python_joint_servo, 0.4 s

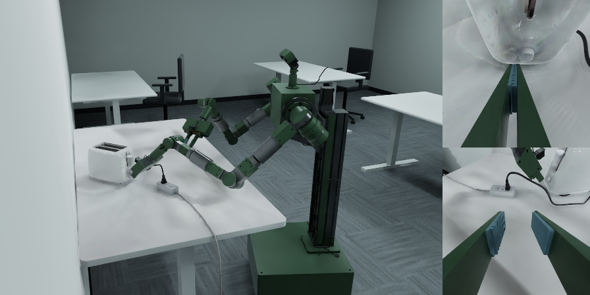R joints 144 -92 -113 -95 40 92 -8, 610 7 146, 47 63 -62, 80 -60 0, 37. L joints -137 -87 129 -73 -23 62 -10, 866 163 50, 64 -35 -69, -48 -88 0, 0. Torso joints 570. Base. Head 0 38. Camera 521 1914 826, -4 -94 -34, -100 4 0
right.servo_j([2.514, -1.598, -1.973, -1.654, 0.705, 1.605, -0.134])
right.gripper.move(0.037)
left.servo_j([-2.384, -1.516, 2.257, -1.269, -0.401, 1.085, -0.180])
left.gripper.move(0.000)
torso.move(0.570)
base.move(0.000, 0.000, 0.000)
head.move(0.000, 0.662)

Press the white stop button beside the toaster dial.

right.gripper.move(0.036)
left.servo_j([-2.395, -1.521, 2.256, -1.249, -0.402, 1.079, -0.171])
